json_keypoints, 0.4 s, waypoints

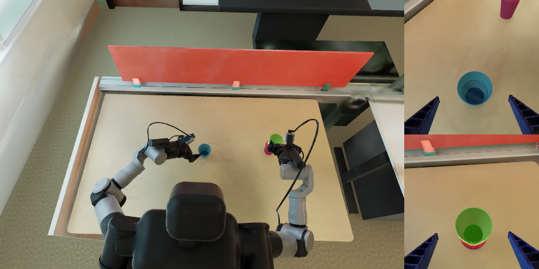R 499 -446 240, 82 -4 -57, -4 -100 0, 94. L 486 -5 164, 39 -72 -57, -88 -47 -1, 94. Camera -24 -37 1357, 44 0 -90, 3 -100 1
{"right": {"points": [400.9, -441.3, 308.7, 501.7, -389.0, 239.7, 496.6, -502.9, 240.0]}, "left": {"points": [439.6, 81.8, 232.0, 436.3, -31.9, 163.3, 536.7, 21.8, 164.0]}}

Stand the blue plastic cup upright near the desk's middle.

{"right": {"points": [401.1, -441.5, 309.0, 501.8, -388.5, 240.0, 496.6, -503.7, 240.3]}, "left": {"points": [437.7, 81.9, 229.4, 433.4, -31.6, 160.2, 534.6, 22.4, 160.5]}}
